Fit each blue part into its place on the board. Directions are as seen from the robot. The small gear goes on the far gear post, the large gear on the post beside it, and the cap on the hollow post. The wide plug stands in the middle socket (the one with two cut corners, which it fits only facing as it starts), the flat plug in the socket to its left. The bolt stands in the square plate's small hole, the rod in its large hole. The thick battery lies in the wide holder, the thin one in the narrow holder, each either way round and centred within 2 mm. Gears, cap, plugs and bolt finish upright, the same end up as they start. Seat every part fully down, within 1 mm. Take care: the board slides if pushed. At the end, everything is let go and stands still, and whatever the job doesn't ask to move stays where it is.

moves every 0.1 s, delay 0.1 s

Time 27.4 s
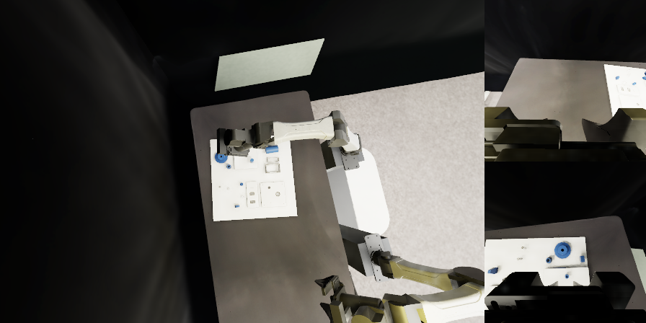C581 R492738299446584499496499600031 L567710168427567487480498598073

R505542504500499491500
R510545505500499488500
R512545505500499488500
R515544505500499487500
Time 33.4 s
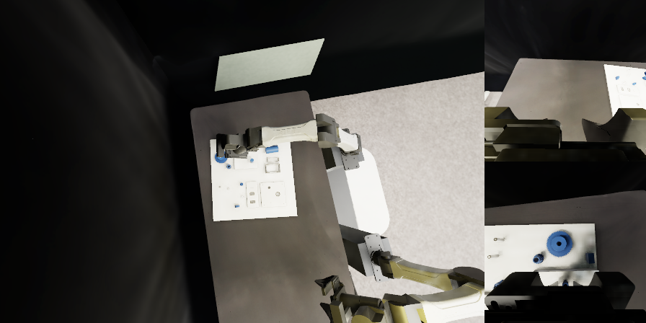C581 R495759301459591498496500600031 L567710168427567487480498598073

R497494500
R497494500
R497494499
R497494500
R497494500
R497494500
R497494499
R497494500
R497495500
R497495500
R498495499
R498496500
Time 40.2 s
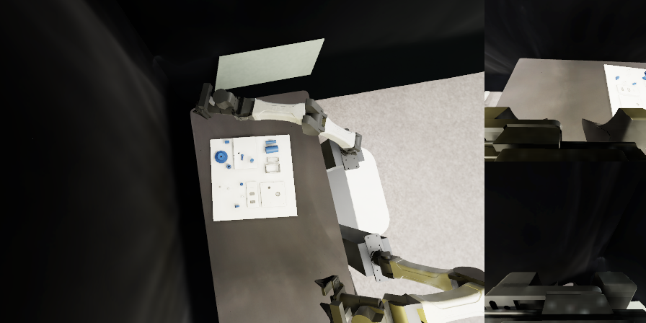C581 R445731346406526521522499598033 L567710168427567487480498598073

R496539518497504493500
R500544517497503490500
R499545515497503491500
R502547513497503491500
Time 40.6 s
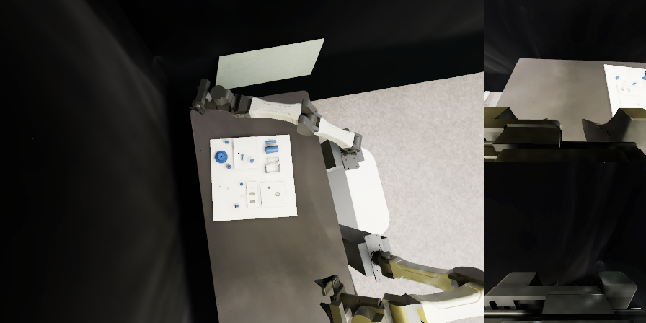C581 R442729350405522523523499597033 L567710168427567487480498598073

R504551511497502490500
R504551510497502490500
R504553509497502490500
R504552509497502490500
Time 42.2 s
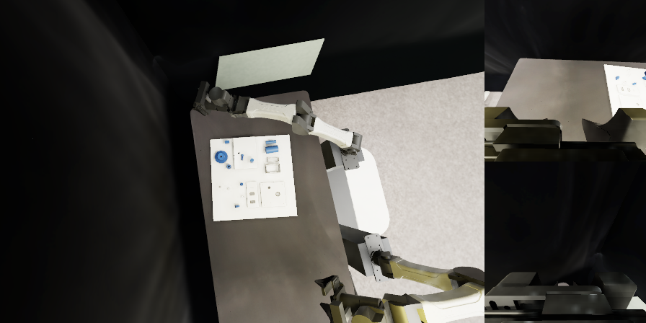C581 R443745354408532524525499597033 L567710168427567487480498598073

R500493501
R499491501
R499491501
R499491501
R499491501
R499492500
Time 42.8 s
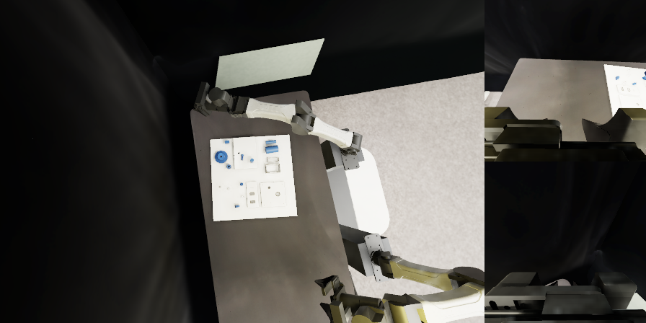C581 R444747354409534524525499597033 L567710168427567487480498598073

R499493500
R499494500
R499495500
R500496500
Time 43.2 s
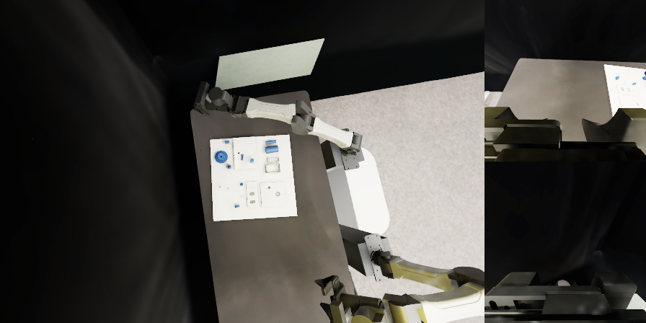C581 R443745354408532524525499597033 L567710168427567487480498598073

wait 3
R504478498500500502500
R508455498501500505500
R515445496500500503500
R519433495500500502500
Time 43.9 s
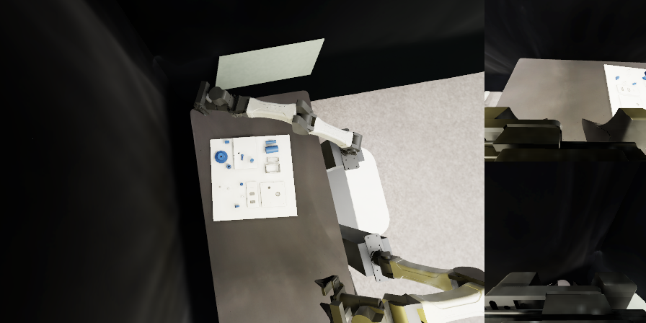C581 R445744353409534524525499597033 L567710168427567487480498598073

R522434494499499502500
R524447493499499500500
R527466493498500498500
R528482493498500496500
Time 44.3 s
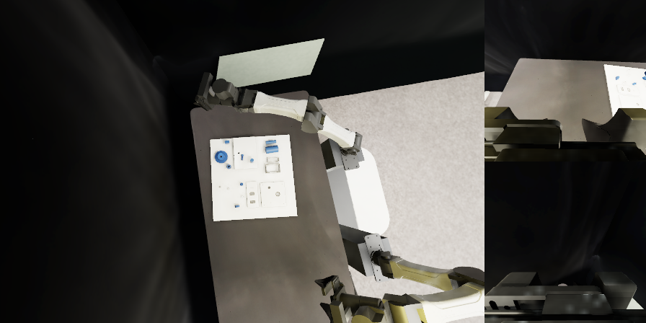C581 R450724352408530524525499597033 L567710168427567487480498598073

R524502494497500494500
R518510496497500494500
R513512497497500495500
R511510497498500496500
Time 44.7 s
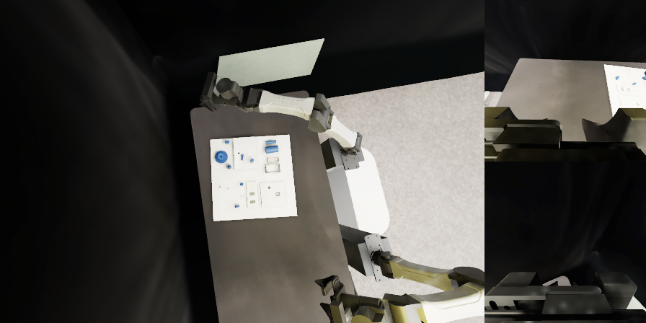C581 R455728351410537524525499597033 L567710168427567487480498598073

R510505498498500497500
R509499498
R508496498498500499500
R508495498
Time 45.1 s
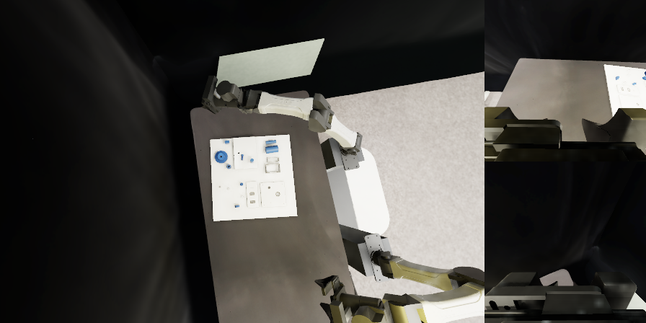C581 R457733350412541523525499597033 L567710168427567487480498598073

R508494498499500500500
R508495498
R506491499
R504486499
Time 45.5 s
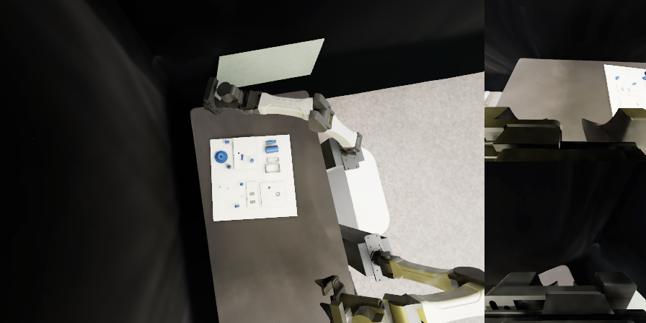C581 R459737350413544523525499597033 L567710168427567487480498598073

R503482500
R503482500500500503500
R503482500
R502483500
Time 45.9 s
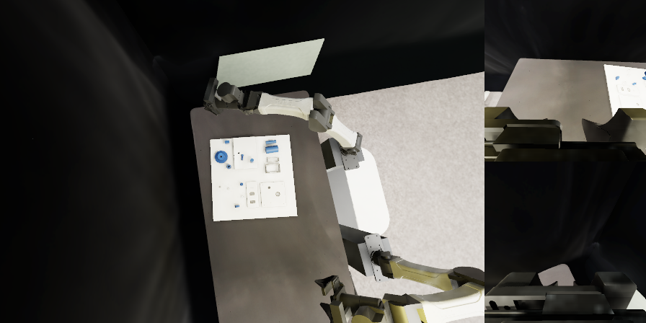C581 R459735350413544523525499597033 L567710168427567487480498598073

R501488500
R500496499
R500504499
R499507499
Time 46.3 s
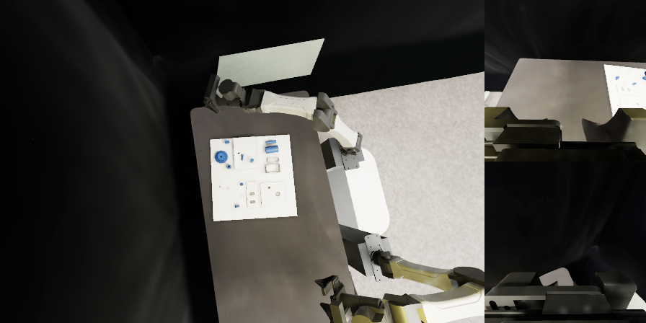C581 R459730350412541524526500597033 L567710168427567487480498598073

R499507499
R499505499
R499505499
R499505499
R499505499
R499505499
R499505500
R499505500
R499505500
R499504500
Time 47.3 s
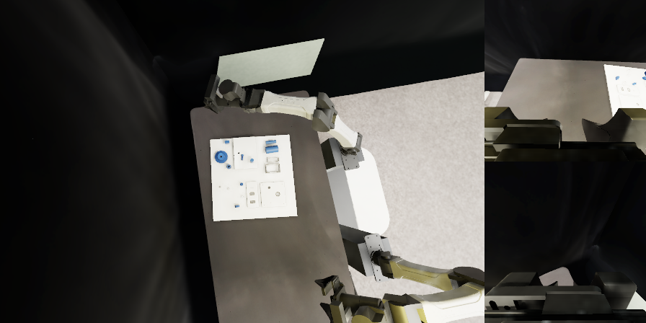C581 R459730350412541523525500597033 L567710168427567487480498598073

R499504500
R499504500
R499504500
R499504500
R499504500
R503502490492500498508
R507500480486501498508
R511496472480502497505
R515491466477502496500
R519490463475503494500
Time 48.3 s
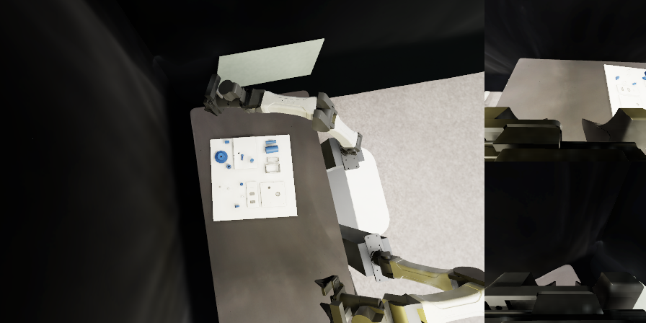C581 R461733346413546519528514595041 L567710168427567487480498598073

R521486460474504494500
R522480457474504494500
R522473454475504495500
R523469454475505495500
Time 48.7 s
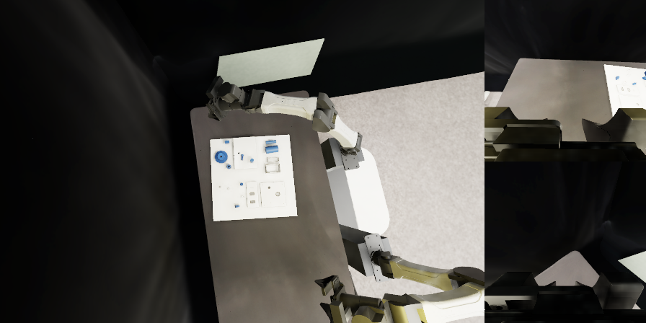C581 R465738340418557512535531588041 L567710168427567487480498598073

R524468455475505494500
R525470457475506493500
R526471458476507492500
R526470459477508492500
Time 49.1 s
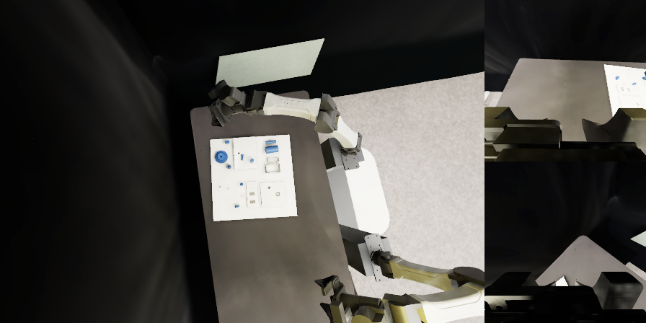C581 R471737329425566502546549574041 L567710168427567487480498598073

R526467459477508492500
R525466460478508492500
R525467462478509492500
R525470464479510491500
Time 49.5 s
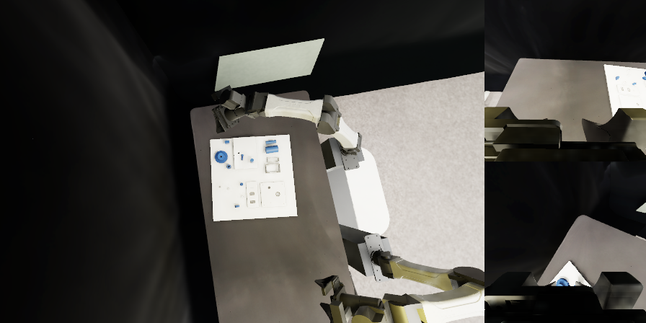C581 R476737320433574494559557557041 L567710168427567487480498598073

R525470465479510490500
R525476466480510489500
R525482466481510487500
R521484470484509488500
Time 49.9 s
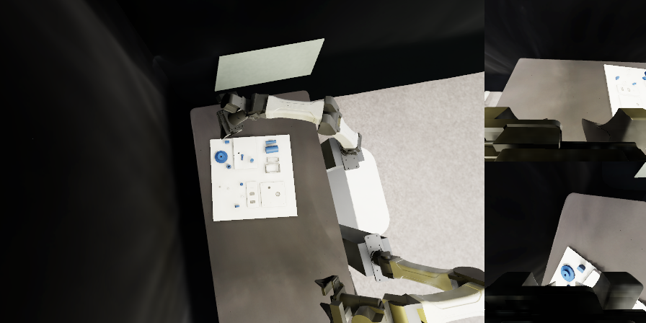C581 R482738312443581486572558539041 L567710168427567487480498598073

R518486474487507490500
R516489478489506491500
R513492480490506491500
R515498478489507488500
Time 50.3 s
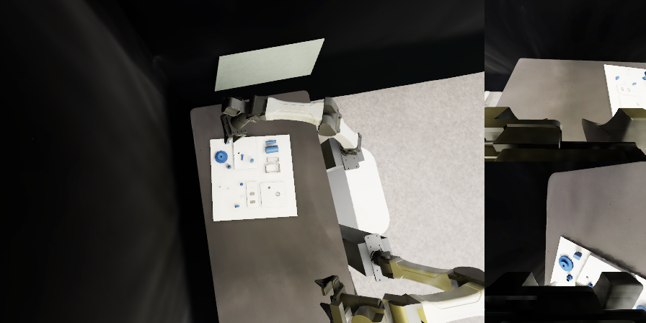C581 R485739308450585481581553526041 L567710168427567487480498598073

R518504475487509485500
R519508473486510482500
R520512473486511480500
R522517474486511478500
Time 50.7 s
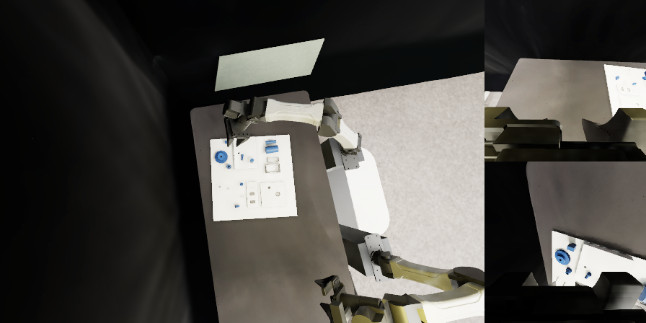C581 R489741303459588475589544511041 L567710168427567487480498598073

R521518475487511478500
R517511480491508483500
R515508482492508484500
R514507483493507486500
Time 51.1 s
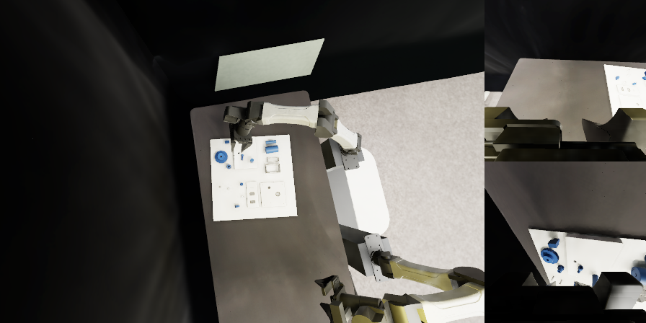C581 R494746299472591470596528498041 L567710168427567487480498598073

R512506484493507487500
R510503485495505490500
R509504487497502492500
R508506489498500493500
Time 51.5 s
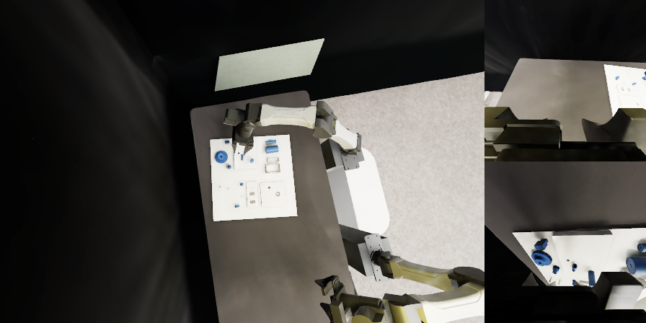C581 R496748297478592467598519490041 L567710168427567487480498598073

R507506490498499494500
R506507491499499495500
R506505492499499496500
R505502492499499497500
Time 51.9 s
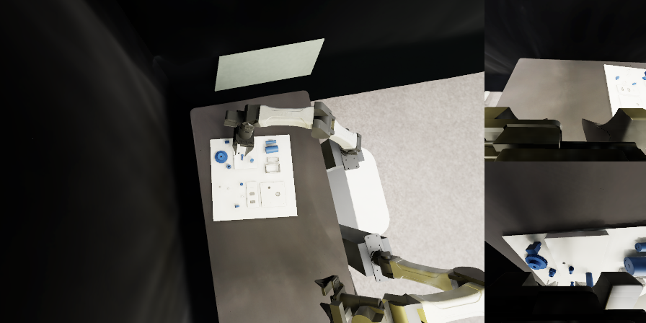C581 R497751297482592466598515489041 L567710168427567487480498598073

R505502492499499497500
R505502492499499497500
R505502492500499497500
R505502492500498497500
R505502492500498497500
R504502493
R503500495
R500497499
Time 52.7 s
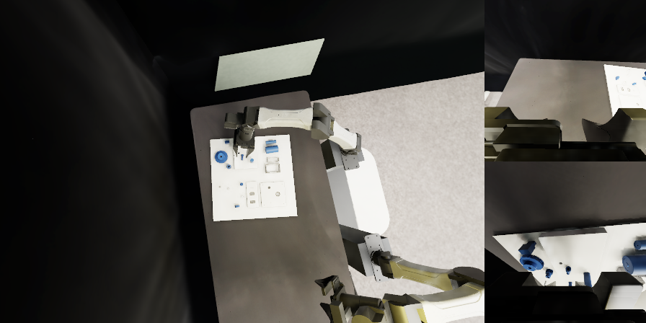C581 R498752295485593465599512490041 L567710168427567487480498598073

R498496501
R498496502
R498497502
R499499502
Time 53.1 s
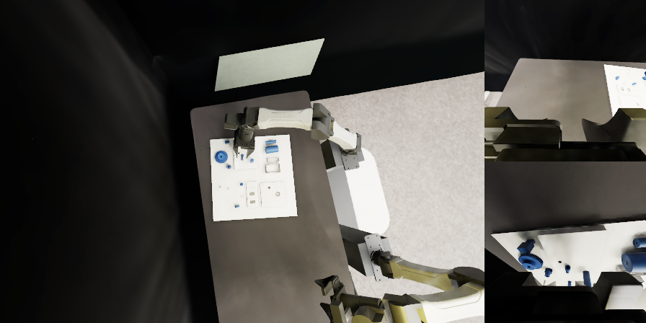C581 R499752294486593465599512491041 L567710168427567487480498598073

R499499501
R499499501
R499499502
R499499501
R499499501
R499499501
R499499501
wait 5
R500501503
R501502505500500500500
R501505506
R502509505500499499500
R502512505500499498500
R503516504499499497500
R502516504499499497500
R503517504499500496500
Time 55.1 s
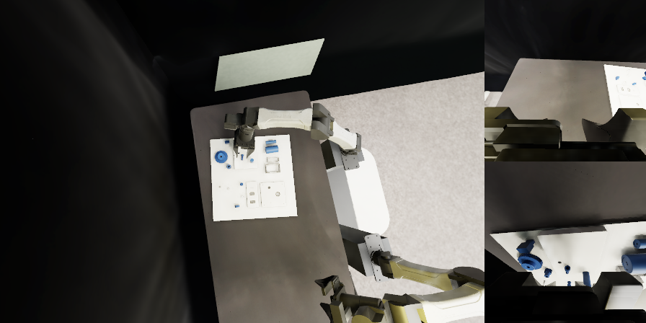C581 R499753294487593465599511492041 L567710168427567487480498598073

R503517504499500496500
R502514504499500497500
R502514504499500497500
R502515504499500497500
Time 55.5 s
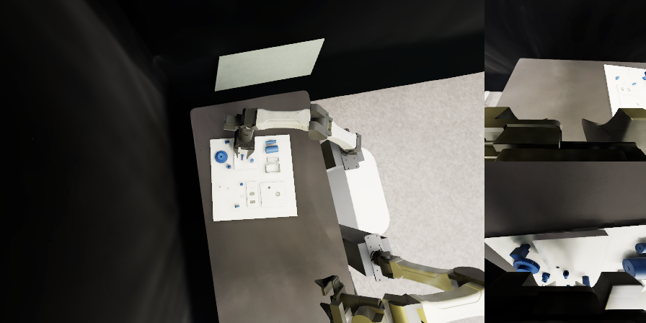C581 R499755294489593465599509492041 L567710168427567487480498598073

R502513504
R502511504
R502509505
R502508505
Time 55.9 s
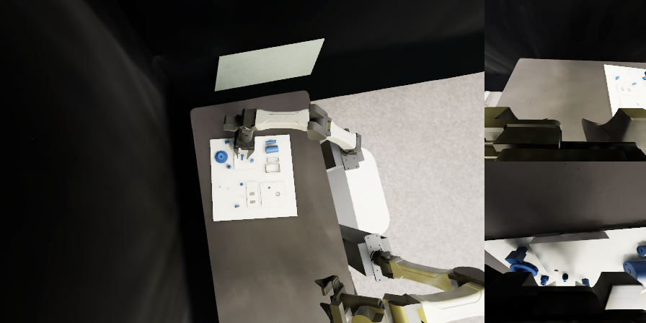C581 R499757294490593465599508492041 L567710168427567487480498598073

R502508504
R502508504
R502508503
R502507502
R501504500
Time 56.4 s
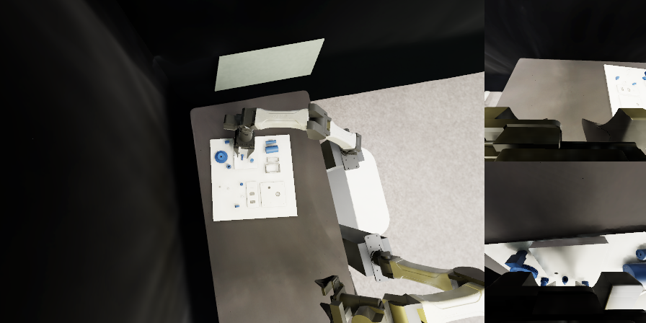C581 R500758296490593465599507491041 L567710168427567487480498598073

R501502499
R501501498
hold
hold
hold
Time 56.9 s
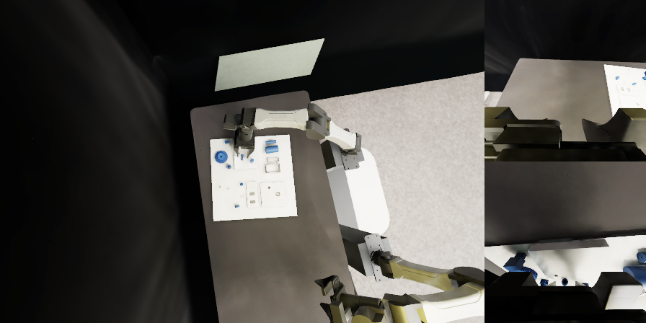C581 R500759296490593465599507492041 L567710168427567487480498598073

hold
hold
hold
hold
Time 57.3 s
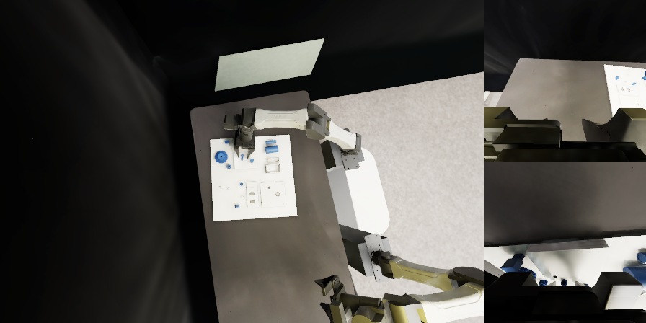C581 R500759295491593464599507492041 L567710168427567487480498598073

hold
R499499500500500500460
R498499500500500500460
R498498500500500500474
R498498500500500500491
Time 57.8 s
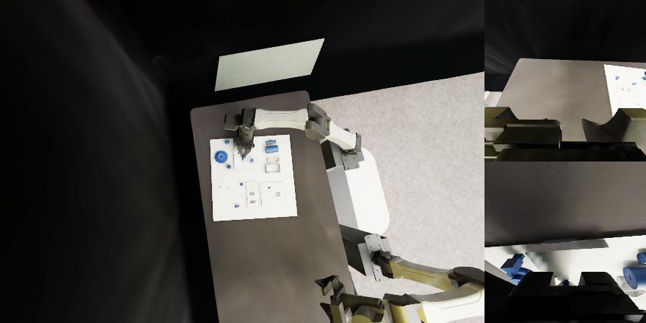C581 R500759295491593464599507492010 L567710168427567487480498598073

R498498500500500500491
R498498500500500500491
R498498500
R498498500
R497489500501500502491
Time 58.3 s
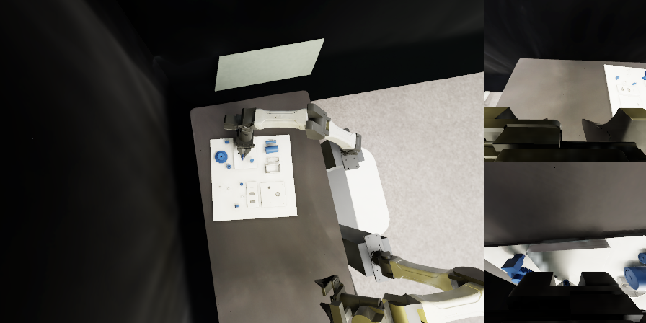C581 R499759295490593464599507492010 L567710168427567487480498598073

R496481500501500505491
R497473501502500506491
R497466501502500508491
R494458501502500511491
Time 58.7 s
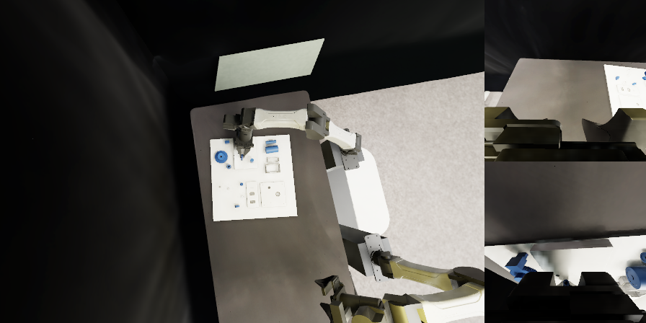C581 R499759295490593464599508492010 L567710168427567487480498598073

R491450501503500514491
R493451495505494517491
R495456488507488520491
R499464484509483522491
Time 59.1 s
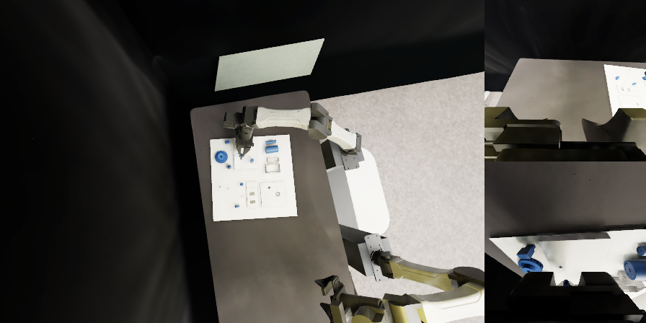C581 R497751295483592465599516494010 L567710168427567487480498598073

R503473479511480521491
R505478478512479520491
R504478481513480521491
R504477485513480522491
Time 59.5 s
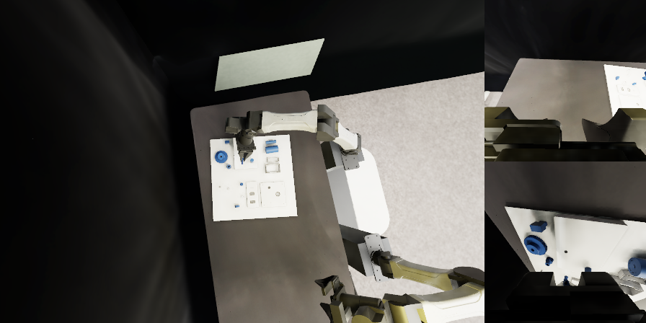C581 R500749287477591466595529515010 L567710168427567487480498598073

R503475487514481523491
R502473487514481524491
R503474487514481524491
R504475486514481523491
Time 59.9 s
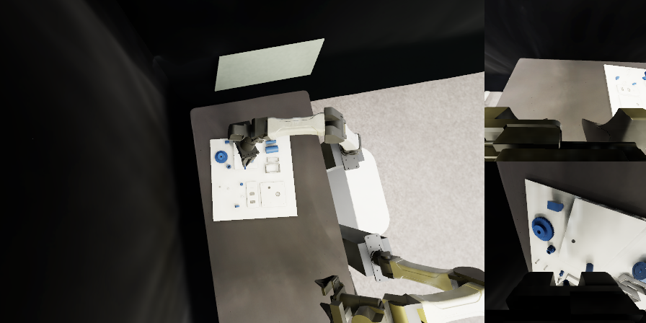C581 R502746282470590468584541535010 L567710168427567487480498598073

R504476487514481523491
R505476488514481523491
R506476489514482523491
R506476489515482523491
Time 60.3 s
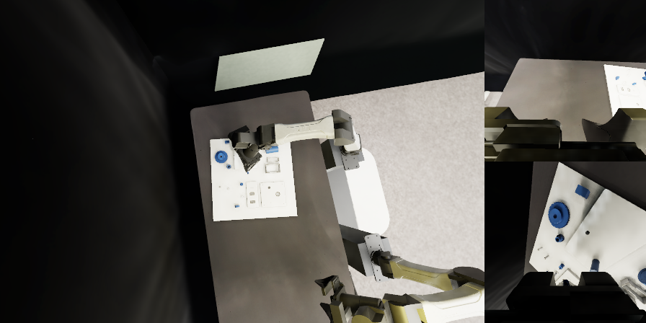C581 R505744276463587469568549555010 L567710168427567487480498598073

R506475489515482524491
R506476490514482524491
R507477490514483524491
R506478491514483524491
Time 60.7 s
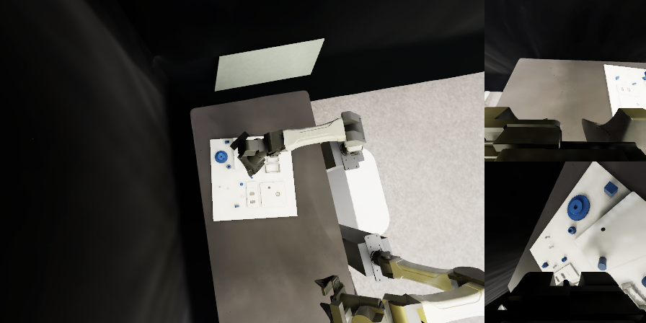C581 R509742271455584469548552571010 L567710168427567487480498598073

R506479491515483524491
R506480491515483524491
R507481492515484524491
R507483493515484523491
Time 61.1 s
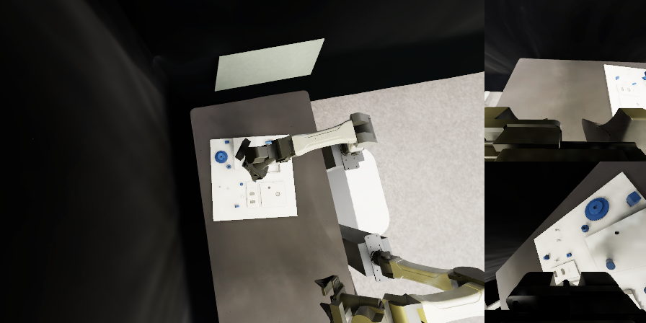C581 R512741267449580468528550582010 L567710168427567487480498598073

R507483493514484523491
R507485493515484523491
R508486493515485523491
R509488494515485523491
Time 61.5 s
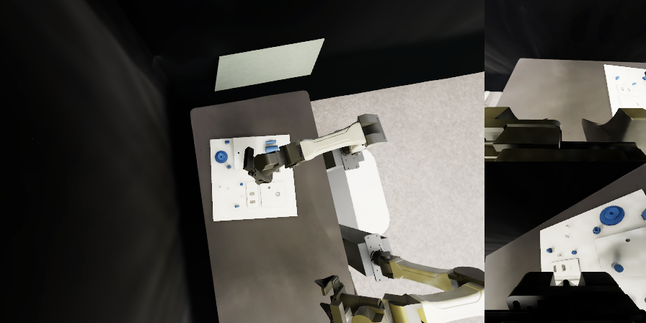C581 R516741264443576467505543590010 L567710168427567487480498598073

R509489494515485523491
R508491496515485523491
R508493496515485523491
R508494496516485523491
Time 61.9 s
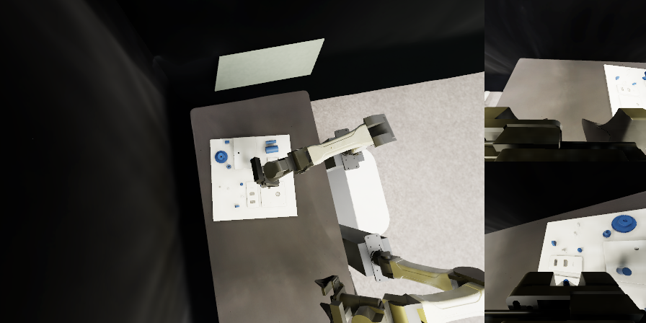C581 R521744260439571465482530594010 L567710168427567487480498598073

R509495496516485522491
R509495496516485522491
R509495497515486522491
R505498501512491516491
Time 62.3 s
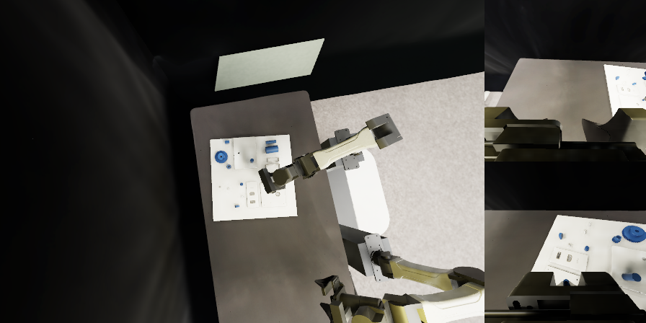C581 R527749257436568463460511591010 L567710168427567487480498598073

R500499504508495511491
R496497505505499508491
R497501506504501505491
R501506507504502502491
